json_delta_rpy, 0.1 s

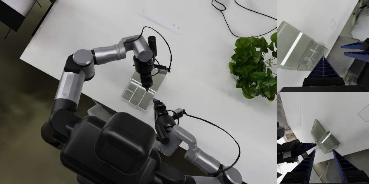R 282 -38 153, 48 44 -76, -61 -45 -65, 61. L 334 29 129, -38 -40 -84, -66 -51 54, 1. Camera 108 -56 1491, 14 9 -99, 48 -88 -1

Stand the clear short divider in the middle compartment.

{"right": {"position": {"x": -0.3, "y": -9.3, "z": -6.0}, "rotation": {"roll": -1.0, "pitch": 2.8, "yaw": -2.7}, "grip": 0.60}, "left": {"position": {"x": -2.7, "y": 1.9, "z": -0.2}, "rotation": {"roll": 0.4, "pitch": -2.5, "yaw": -2.9}, "grip": 0.00}}
